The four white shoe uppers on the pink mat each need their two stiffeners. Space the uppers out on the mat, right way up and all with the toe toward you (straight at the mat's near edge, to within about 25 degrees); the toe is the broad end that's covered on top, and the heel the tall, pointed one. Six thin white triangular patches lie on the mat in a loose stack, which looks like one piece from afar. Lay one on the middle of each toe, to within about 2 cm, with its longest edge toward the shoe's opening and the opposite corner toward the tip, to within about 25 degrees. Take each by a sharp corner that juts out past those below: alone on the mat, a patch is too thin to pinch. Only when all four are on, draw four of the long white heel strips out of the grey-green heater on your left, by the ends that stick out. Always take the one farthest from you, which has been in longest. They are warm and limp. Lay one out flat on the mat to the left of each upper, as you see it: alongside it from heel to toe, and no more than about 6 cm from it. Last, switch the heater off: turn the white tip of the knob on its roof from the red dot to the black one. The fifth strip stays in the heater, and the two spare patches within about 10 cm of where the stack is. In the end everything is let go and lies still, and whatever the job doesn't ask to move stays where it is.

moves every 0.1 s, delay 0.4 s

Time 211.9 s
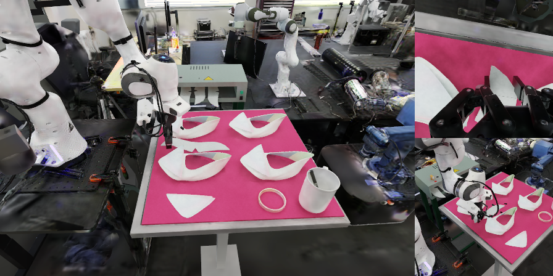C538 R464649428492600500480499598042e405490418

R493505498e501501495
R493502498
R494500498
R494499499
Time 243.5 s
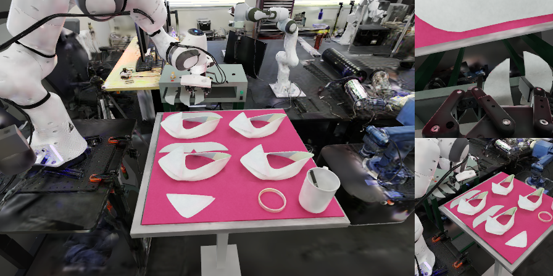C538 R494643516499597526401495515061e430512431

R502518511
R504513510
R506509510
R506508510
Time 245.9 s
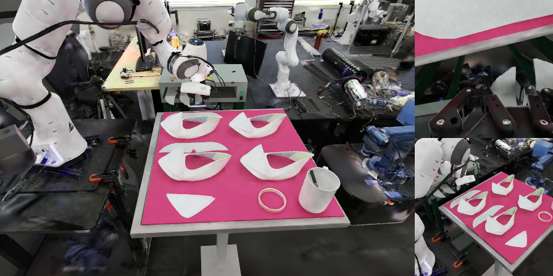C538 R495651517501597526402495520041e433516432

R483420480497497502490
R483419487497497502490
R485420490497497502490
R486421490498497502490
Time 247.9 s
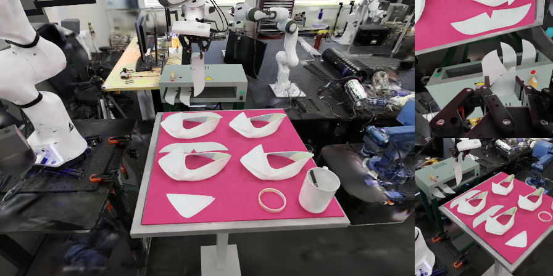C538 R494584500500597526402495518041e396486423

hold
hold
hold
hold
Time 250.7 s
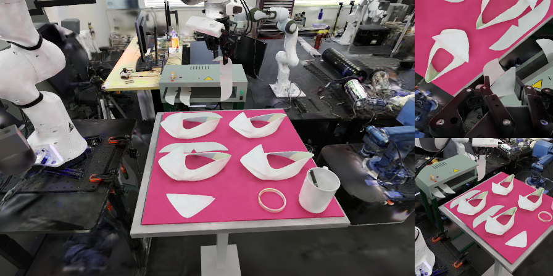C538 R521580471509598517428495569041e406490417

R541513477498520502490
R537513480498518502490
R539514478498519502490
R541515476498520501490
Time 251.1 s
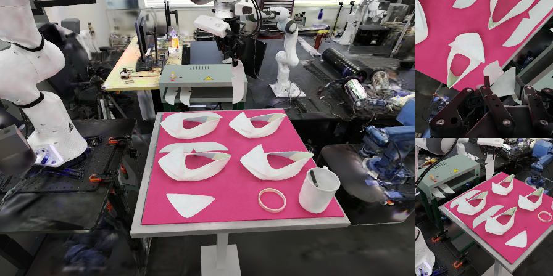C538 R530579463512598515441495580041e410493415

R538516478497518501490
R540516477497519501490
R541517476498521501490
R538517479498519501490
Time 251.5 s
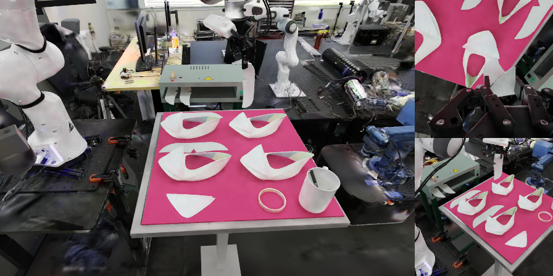C538 R539578455514598512457495590041e415496414

R540518477498519501490
R542519475498520501490
R539519478497519501490
R541521476497520501490
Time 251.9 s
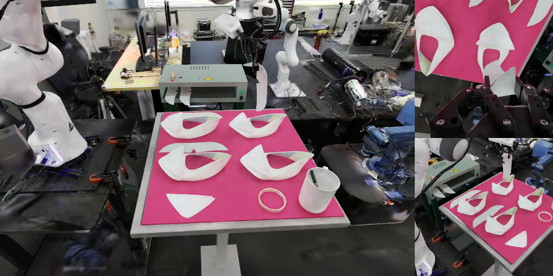C538 R548577447517598509474495596041e420501413

R543522475498521500490
R540522478498519500490
R538535481498516500490
R536548485497514501490
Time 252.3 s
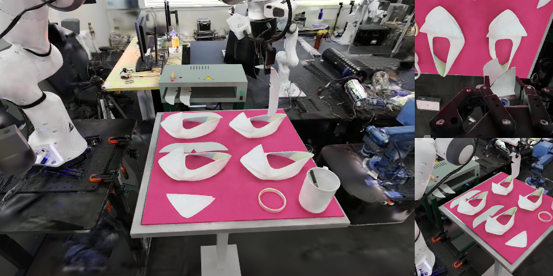C538 R557576438519598507491495599041e426506413

R531553489497512501490
R523561495497508502490
R515566498496506502490
R511560500496504501490
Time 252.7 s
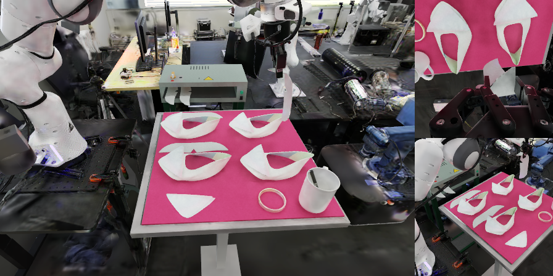C538 R566578431521598505507494600041e432513413

R502559501496503500490
R492559501496502500490
R487554501496502501490
R476553499496502502490
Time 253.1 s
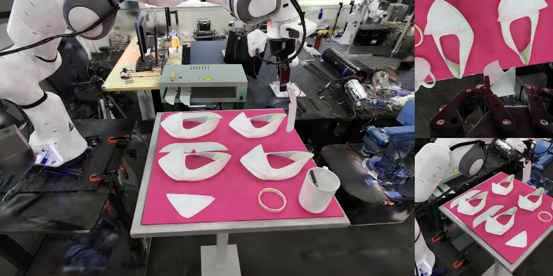C538 R569590429519598504512494599041e436520413

R467551497496502503490
R466544496495502502490
R462545496495502503490
R459547496495502503490
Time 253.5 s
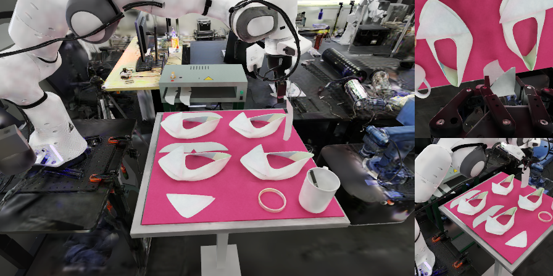C538 R568601430518598505512493599041e437521413

R462545496495501503490
R463549495496501502490
R463552495496501502490
R467549496496501502490
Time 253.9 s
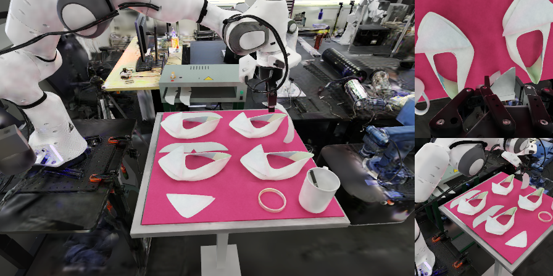C538 R561610430516599504513494599041e435517411

R468552497496501503490
R469553498496501503490
R473550499496501502490
R475554499496501502490
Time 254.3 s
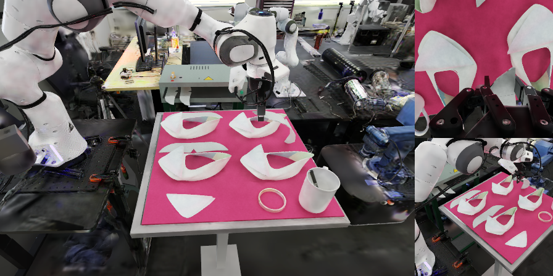C538 R552620429513599504513495599041e433515410

R478555500497501502490
R481555501497500502490
R487546503497500501490
R490543504
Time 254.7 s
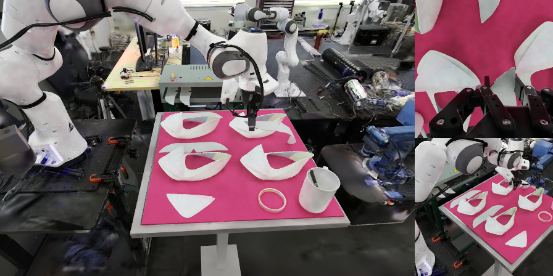C538 R546630428510599503514496599041e433515409

R492540505
R492539505497500500490
R492537505
R493535505
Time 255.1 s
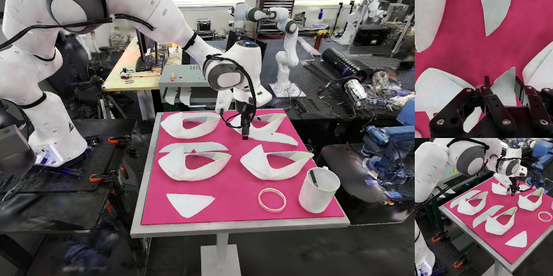C538 R541639427508600502514496599041e434516409

R493533505
R493532505497500500490
R493532505
R493532506
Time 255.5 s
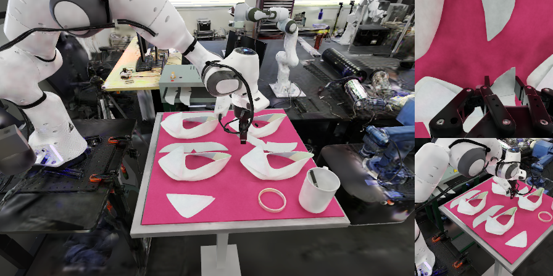C538 R540643427507600502514497599041e435518409

R494530506
R495527506
R495524506
R496522506
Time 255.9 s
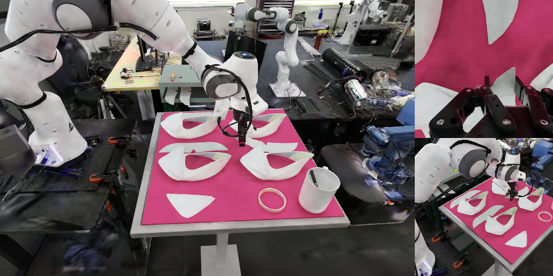C538 R539646427507600502515497599041e435519409

R496522506
R496522506
R496520506
R497514504
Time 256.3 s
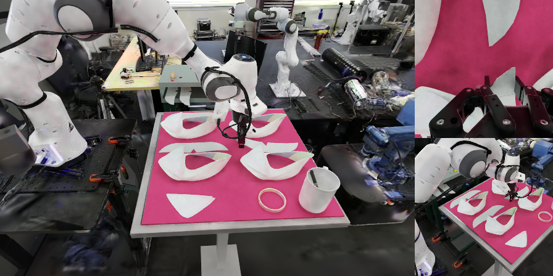C538 R539648427507600502515497599041e436520409

R499507501
hold
R501497498
R501496498
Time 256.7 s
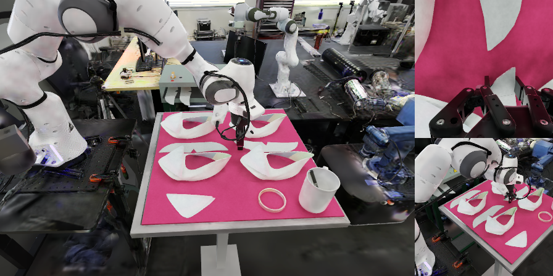C538 R538653429507600500514499599041e437521410

R501496498
R501496498
R500496499
R500497499
R499498499
R499499499
R498499499
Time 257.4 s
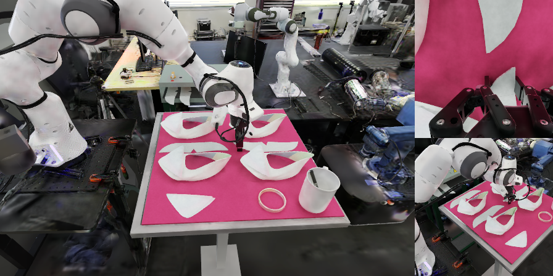C538 R538654429507600500514499599041e438522410

R498500500
R498500500
R498500500
R498500500
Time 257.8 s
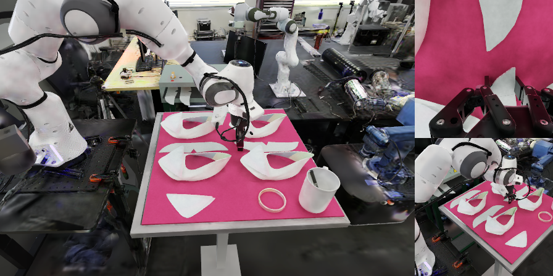C538 R538653428508600500515499599041e437522410

R498500501
R498500501
R498500501
R498500501
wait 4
R499499501501500501515
R500499501501500501515
R500500501501500501515
R501500500501500500509
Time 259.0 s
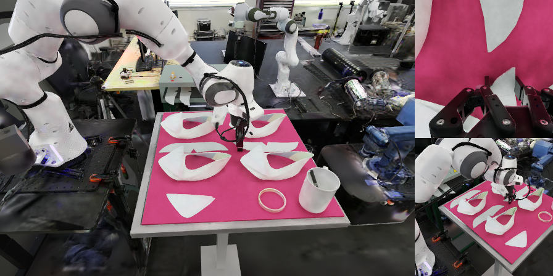C538 R538653428507600499515500599041e437522410

hold
hold
hold
hold
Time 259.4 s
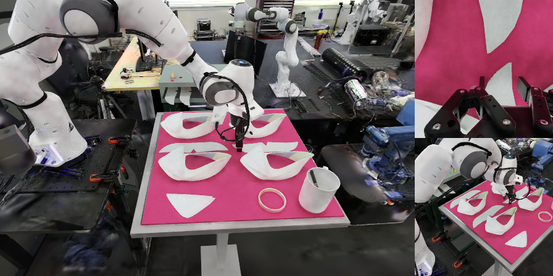C538 R538653429506600500515499599056e437522410

R501501501
hold
hold
R501487501
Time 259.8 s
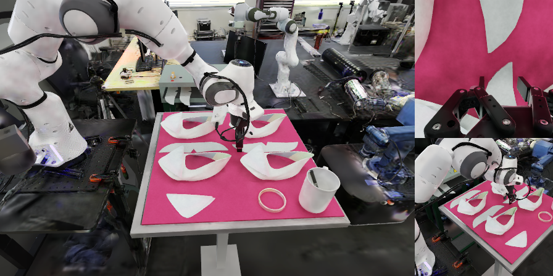C538 R538653428506600500515499599056e437522410

R502472501
R501449500
R499431499
R492426504499496501500
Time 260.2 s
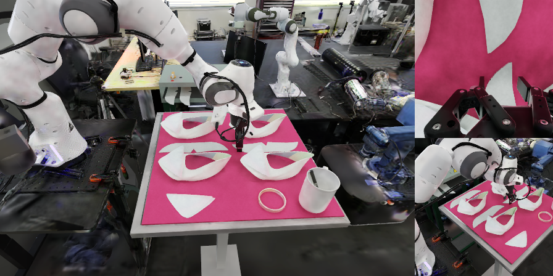C538 R538653429506600500515499599056e437521410

R485428510499491501500
R474453521499484502500
R465477528500479502500
R469495521500484502500
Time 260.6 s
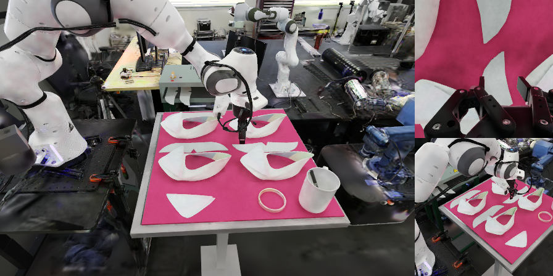C538 R540637430507600501514498599056e433515410

R467504522500483501500
R468504523501480500500
R476502517501485499500
R476499521501483498500
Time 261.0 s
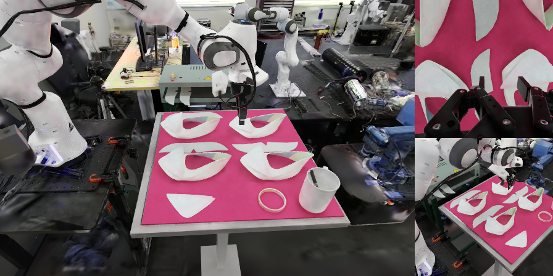C538 R535624438506600503496497600056e427507411

R474498525502480497500
R480498519501484497500
R477498522502483497500
R475498525502481497500
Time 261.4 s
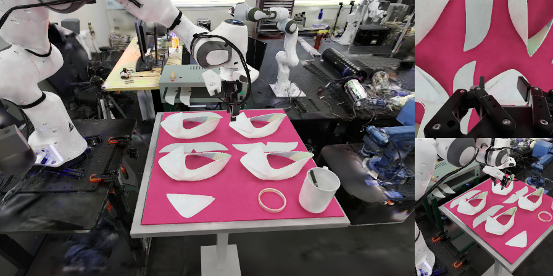C538 R527626445503600505479496598056e425505412

R480498518502485497500
R478498521502483496500
R476498524502480496500
R481498518502485496500
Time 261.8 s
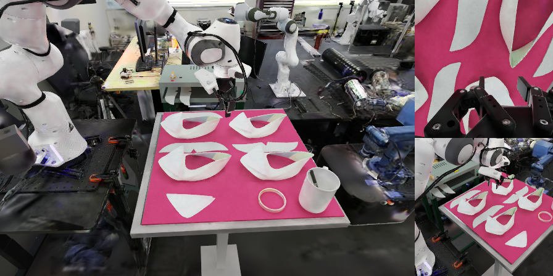C538 R521626454501600508460494591056e423503412

R479497522502483496500
R477497525502481495500
R482497519502485495500
R479497522502484495500
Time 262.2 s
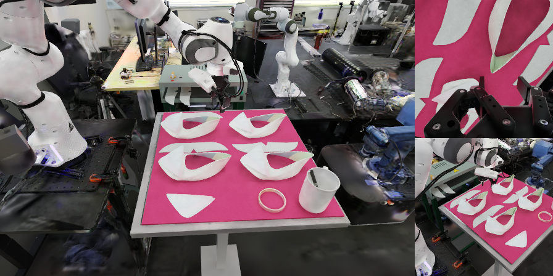C538 R514626462500599510443492582056e421501413

R477497525503481495500
R483497518502485495500
R481497521502483495500
R479497524503481494500
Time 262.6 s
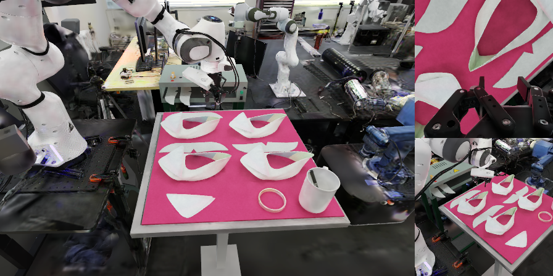C538 R508626470500599513429491570056e419500413

R484497518502485495500
R481497522502484495500
R480497525503481494500
R485497519502485494500
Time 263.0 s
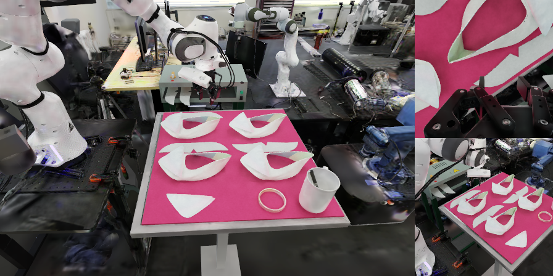C538 R502626478499599515417491555056e418499414

R483497522503484493500
R481497524503481493500
R487497518502485493500
R484497521503483493505
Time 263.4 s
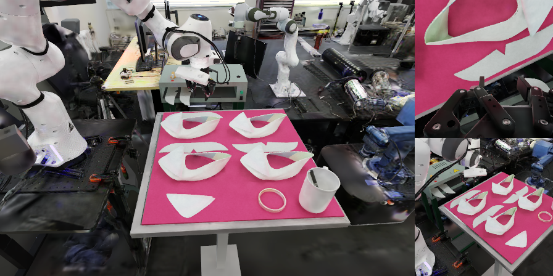C538 R495626487497598518408491539056e418498414

R483498525503481492505
R488498519502485493500
R485499523503483492500
R484500527504480492500
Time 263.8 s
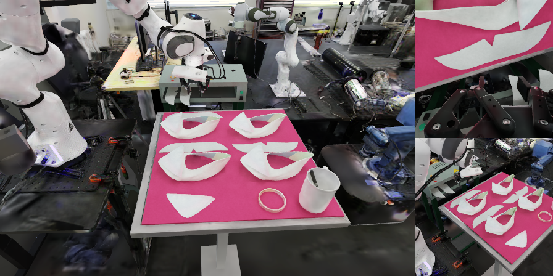C538 R490626493497598520403492524057e417498415

R489501522503485493500
R489510525503486493500e507506507
R491520528504486493500
R490526531504486494500
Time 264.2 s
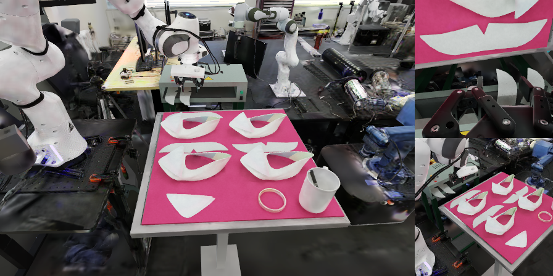C538 R483626501496597522400496503061e417498416

R494531526504490495500
R500531520503494496500
R506528515503497496500
R509524512502499496500
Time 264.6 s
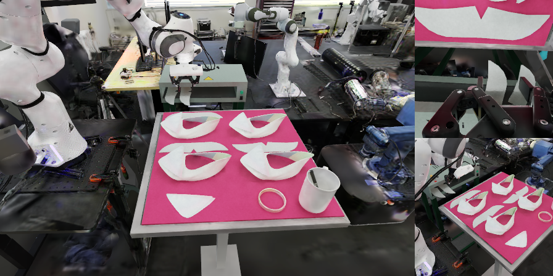C538 R478629508497597523401499488061e419499418

R510519512502500497500
R510515512502500497500
R510513512502501497500
R510512512502501496500
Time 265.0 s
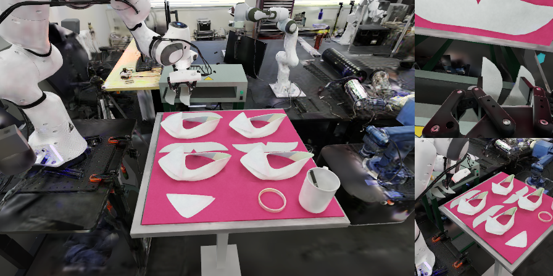C538 R475637511496597524402500482061e423503420

R510512511501501496500
R509512511501502497500
R509510510501502497500
R509507509502502497500
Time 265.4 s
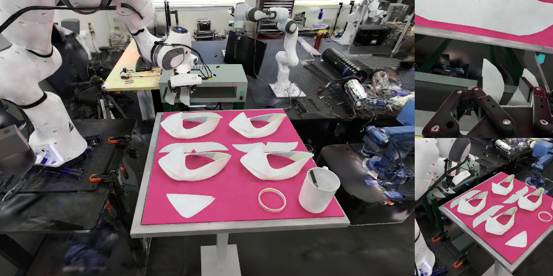C538 R475640513496597525402500481061e426506422

R509505508502502497500
R509504507502503497500
R509503507501503497500
R509503507501503497500
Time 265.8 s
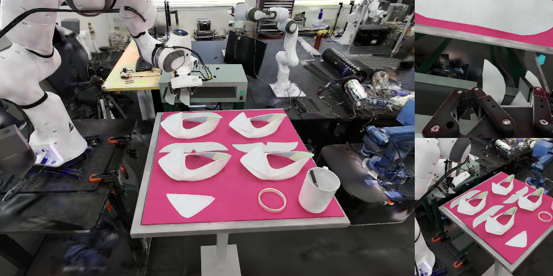C538 R475643514495597524402501480061e427507423

R507503506501502497500
R504502505
R502501502
hold
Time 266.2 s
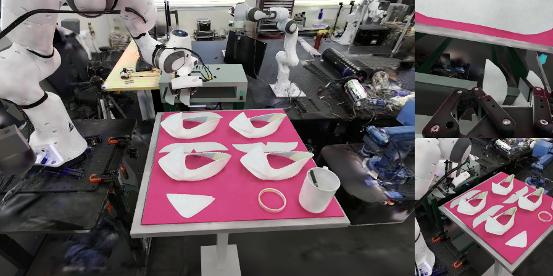C538 R476643514497597525402502481061e428508423

hold
hold
hold
hold
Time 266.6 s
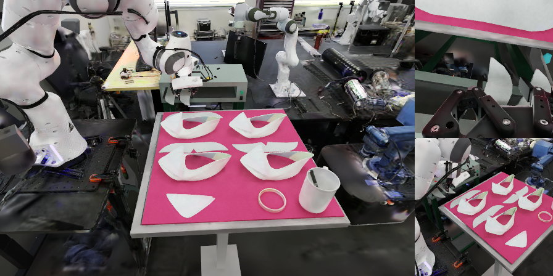C538 R477644516499597526402504482061e428509424

R498513501500499500500
R497527504500498500500
R497530506
R497528508
R499518507
R501509505
